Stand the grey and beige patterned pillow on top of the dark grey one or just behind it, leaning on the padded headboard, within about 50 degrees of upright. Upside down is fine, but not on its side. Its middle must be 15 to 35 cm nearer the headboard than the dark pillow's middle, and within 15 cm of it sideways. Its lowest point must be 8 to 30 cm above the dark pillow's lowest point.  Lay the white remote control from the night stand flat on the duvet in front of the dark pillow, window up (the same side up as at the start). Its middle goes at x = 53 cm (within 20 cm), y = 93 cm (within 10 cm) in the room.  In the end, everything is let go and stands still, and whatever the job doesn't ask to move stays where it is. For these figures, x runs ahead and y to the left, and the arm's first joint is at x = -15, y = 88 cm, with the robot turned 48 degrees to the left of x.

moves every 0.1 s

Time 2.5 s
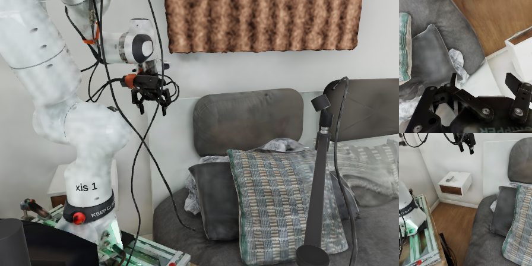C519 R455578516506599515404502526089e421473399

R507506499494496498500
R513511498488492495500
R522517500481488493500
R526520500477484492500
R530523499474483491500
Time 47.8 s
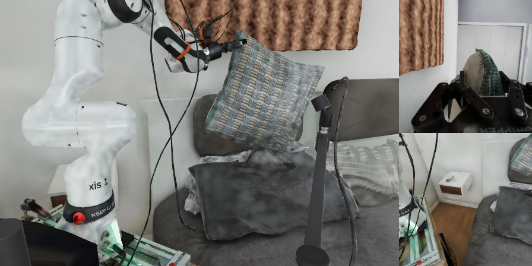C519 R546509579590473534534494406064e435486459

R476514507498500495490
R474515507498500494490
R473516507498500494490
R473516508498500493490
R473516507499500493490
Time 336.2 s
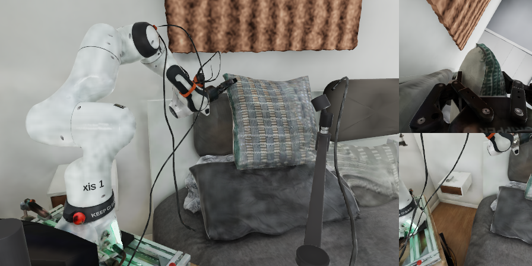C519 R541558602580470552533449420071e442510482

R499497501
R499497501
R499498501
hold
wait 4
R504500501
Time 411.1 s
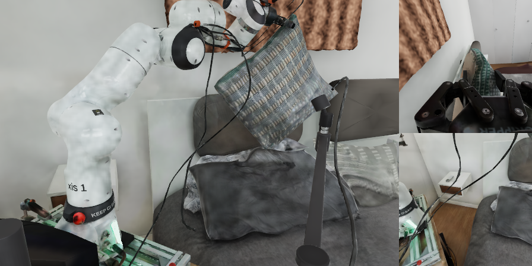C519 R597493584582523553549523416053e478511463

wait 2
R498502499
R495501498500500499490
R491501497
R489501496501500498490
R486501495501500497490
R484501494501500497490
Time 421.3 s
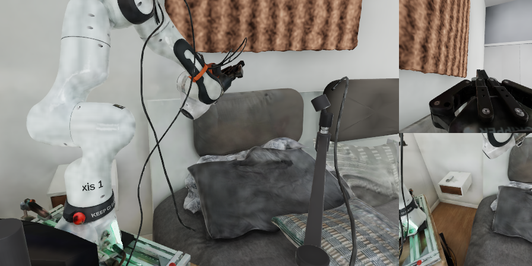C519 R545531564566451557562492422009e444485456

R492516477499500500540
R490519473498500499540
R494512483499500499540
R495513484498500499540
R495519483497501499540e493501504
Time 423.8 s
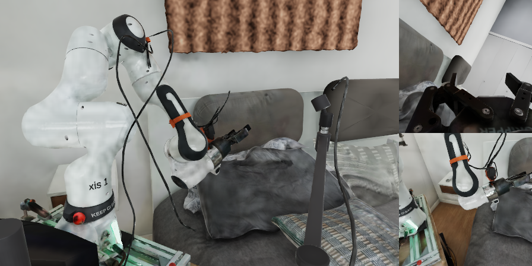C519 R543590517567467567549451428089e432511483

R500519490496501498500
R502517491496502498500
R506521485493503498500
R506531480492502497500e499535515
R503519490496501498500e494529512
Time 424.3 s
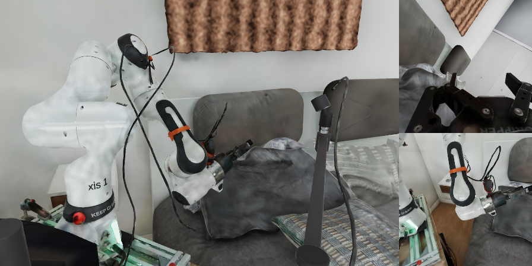C519 R545603509567472568544441433089e432525490

R503518492496501498500
R505522488493503497500
R508530481491503497500
R505519489495501498500
R505516492495501498500
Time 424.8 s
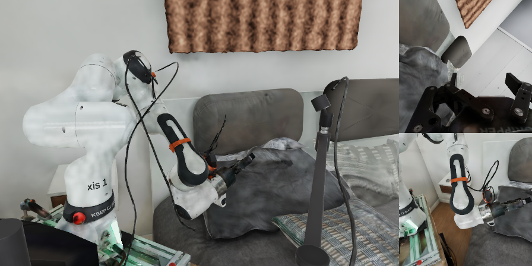C519 R547615503569478569539431439089e434538493

R506522488492502497500
R509532484490503496500
R506519490495502497500
R506517493495502498500
R507522489492502497500e502523501
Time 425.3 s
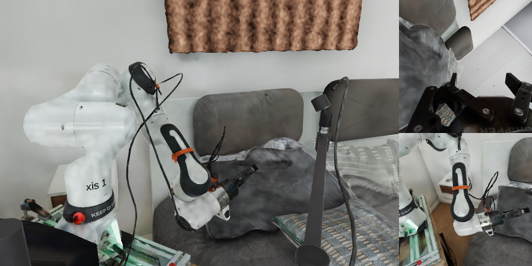C519 R550626497571483569534423446089e436546494

R510532485490502497500e505532501
R508520491495501497500
R508517493495502497500
R510522491491503496500
R512533486489503497500
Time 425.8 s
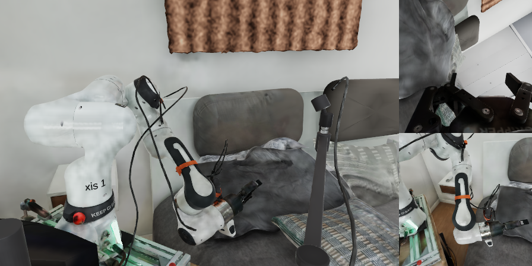C519 R555642490573491568527412460089e440559494

R508520493494502498500
R509517495494502497500e516505496
R510522493491503496500e518507495
R515531488490503497500
R511520493494502498500
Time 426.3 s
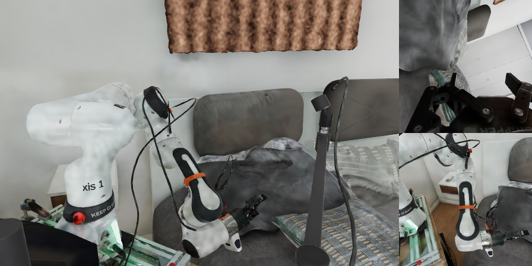C519 R560655485576497565520406472089e448567492

R509520497493501498500
R510524495490503496500e516507494
R515532492489503496500e523512490
R513519494494502497500
R513518498494501498500
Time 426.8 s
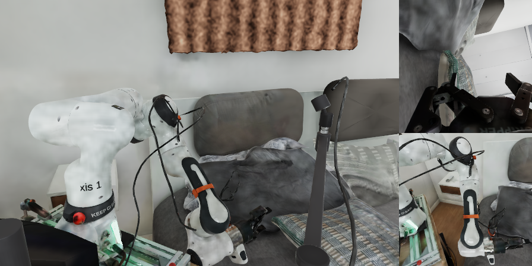C519 R566667481578502562514402486089e456572488

R510523500491502497500
R513528499491502497500e516511491
R511515498495501498500e520501491
R511510499497501498500
R509509502496501498500
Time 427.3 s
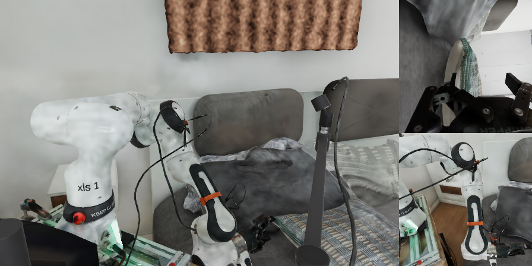C519 R570677480580506559509400497089e462576485

R506514505496501499500
R506510502497501499500e510501495
R506506501e513498494
R506505501499500499500
R506504502
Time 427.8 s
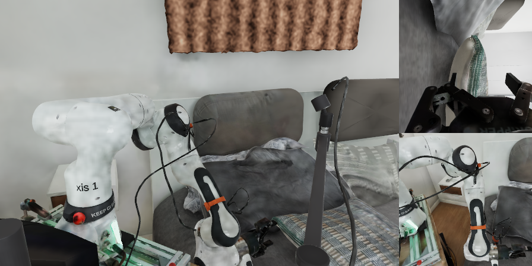C519 R573682480581507558508400501089e465578482

R503505505499500500500
R504505504
R505503503499500499500e508498496
R503501501e507498496
R502500500
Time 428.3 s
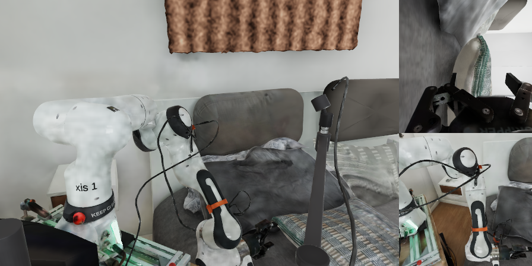C519 R574684481581507558508400502089e467579481

R501498501
R500498503
R501498502
R501498501
hold
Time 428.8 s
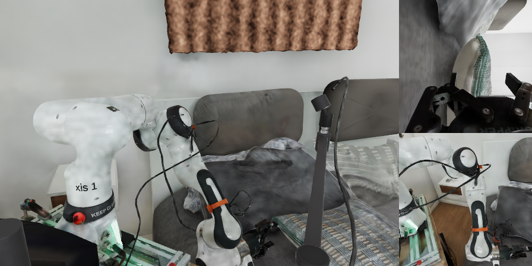C519 R574684482581507558507400502089e468578481

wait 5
R502500502
R505500504
R506501504
R506502504
R506502503
R506502503
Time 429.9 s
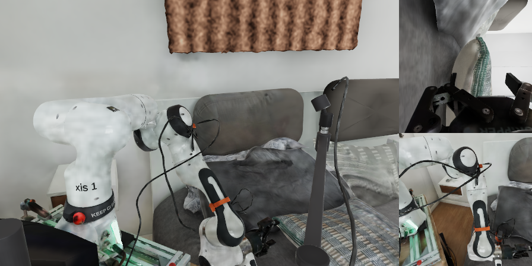C519 R576684484581507558507400502089e468578481

R506502503501500499500
R505502503
R505502502
R506501502e506499496
R506502504e506500496
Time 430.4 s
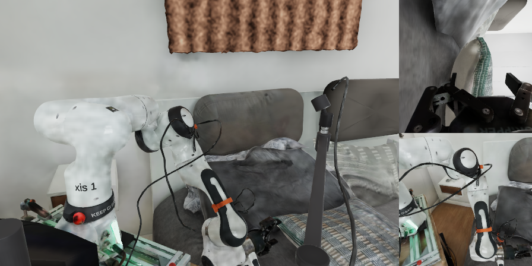C519 R579684486581506558507400501089e469579480

R506502503
R506502503
R505501504
R505501504
R506502503501501500500
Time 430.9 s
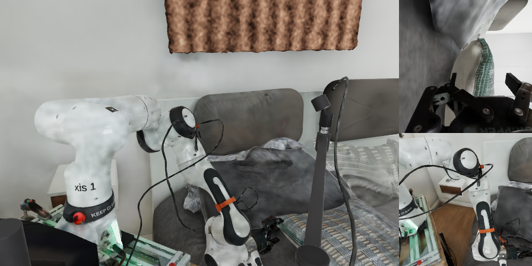C519 R581684488581506558507400501089e471579479

R506502503
R506502503
R505502502
R506502503
R506502503
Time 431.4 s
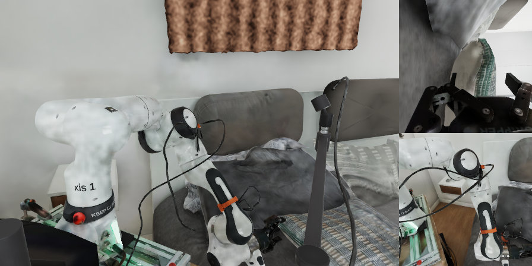C519 R584684489582506558507400500089e472579478

R506502503
R506502503
R506502503
R506502503
R506502503
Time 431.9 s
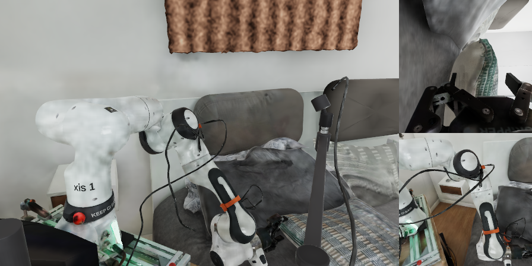C519 R586684491582506558507400500089e473579477

R505502503
R506502503
R506502503
R506502503
R506502503
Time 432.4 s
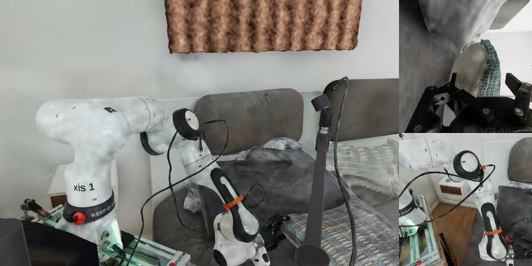C519 R589685493582506558507400500089e474580476

R506502504
R505502503
R505502503
R506502503
R506502503
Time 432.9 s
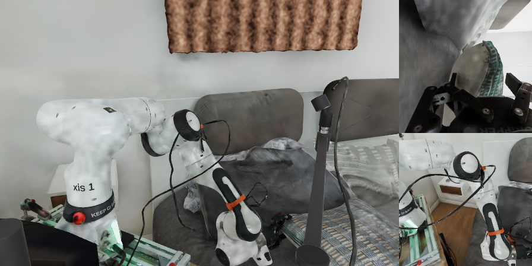C519 R592685495582506558507400500089e475581475

R506502503
R506502503
R506501504
R504501502
R502501500
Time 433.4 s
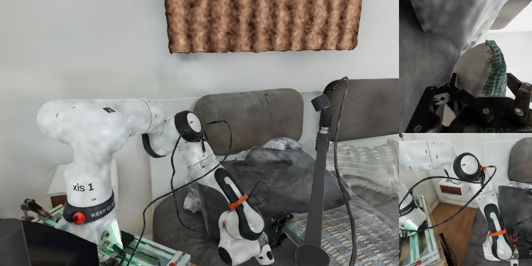C519 R594685496582506558507400500089e476581474

hold
hold
R501501499500500499460
R501501499500500499460
R501500500500500499460
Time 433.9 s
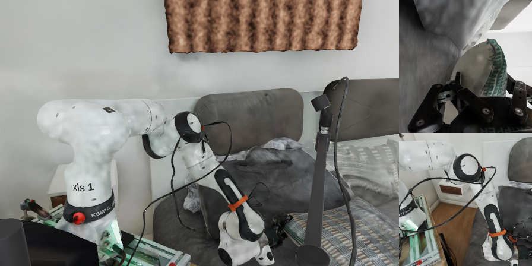C519 R594686496581506558507400500076e476582474

R501499500500500500460
R500499500500500500460
R500499500500500500460
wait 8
R500497501
R500495502501500501490
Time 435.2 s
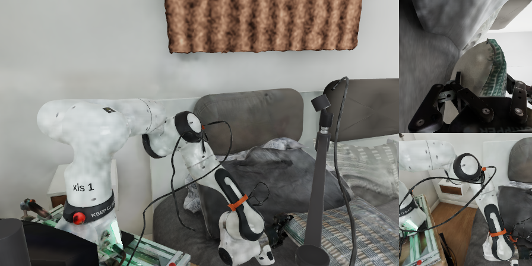C519 R594685496582506558507400500075e476581474

R500489505502501503490
R500486507502501504490
R499482508502501505490
R499481508503500505490
R500476509504501506490e488480515
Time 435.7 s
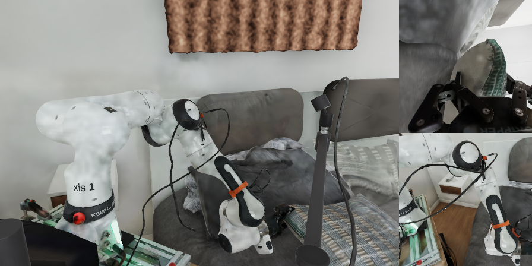C519 R594676499582509556515401494075e475571479

R501473511504502506490e485479516
R501470513505502507490
R502469513506503507490
R507468510506503507490
R508469511506503507490e486481510
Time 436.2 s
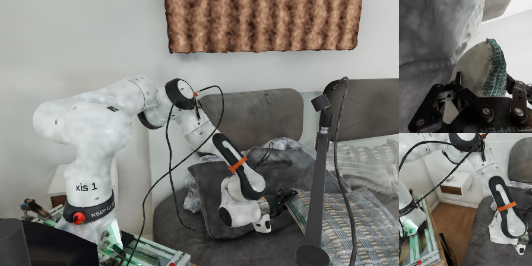C519 R597660505584514552527405482075e470557484

R507470512507503506490e482488511
R504471514507504505490
R505473512508504503490
R511472507508505503490e495487502
R510476508508505502490e493494503
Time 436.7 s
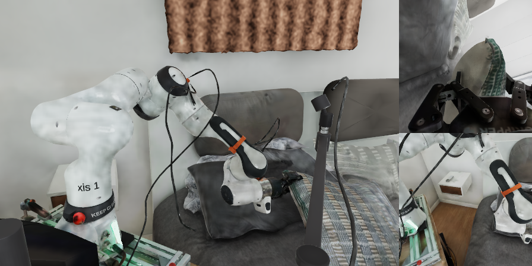C519 R601645510587514547532412466074e465549487

R507477512508505501490
R506478512508505501490
R510478506508506501490
R510479507507506501490e498493500
R507480510507506500490e496496502
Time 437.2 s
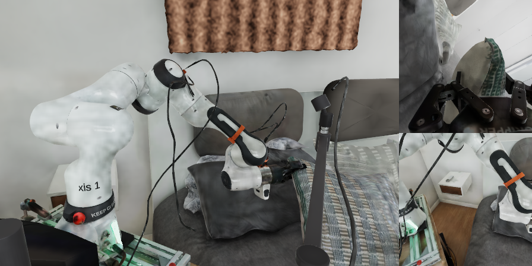C519 R604633515591509540530419450074e463544487

R506480510508506500490
R506480509508506501490
R508479507507506501490
R507479508507506501490
R506479509507506501490
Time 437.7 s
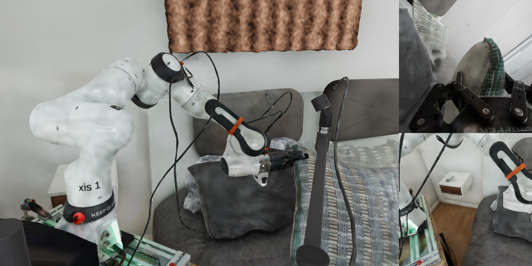C519 R607622519595506530525428435073e462539486

R505480508507507501490
R505480509507507501490
R504481510507507500490
R503481510507507500490
R502481510507507501490
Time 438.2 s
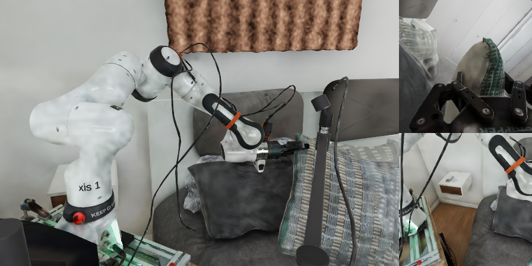C519 R608612523598504518517439422073e462533485

R500480511507506501490
R499480512507506501490
R495482513506506501490
R492482514506506501490
R488484514505504501490
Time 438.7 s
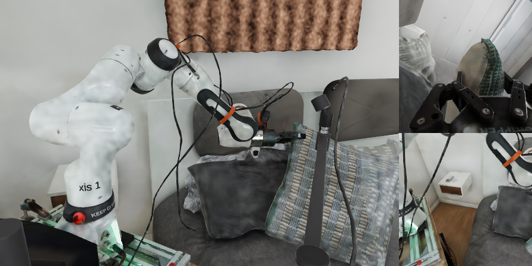C519 R605603528600505508510450414072e460527484

R485485514504503501490
R480486516504503501490
R477485519504503501490
R477488519503501500490
R479491516502500500490
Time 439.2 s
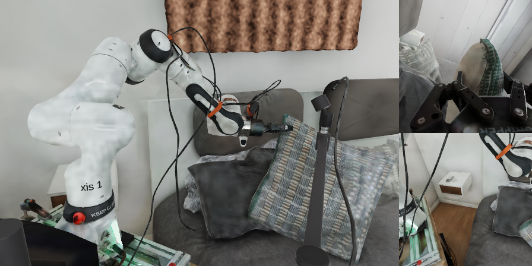C519 R594597537600507505507457410071e454520484

R483497512
R484498512500499500490
R482503510498497498490
R479505509498496498490
R475508509497495497490
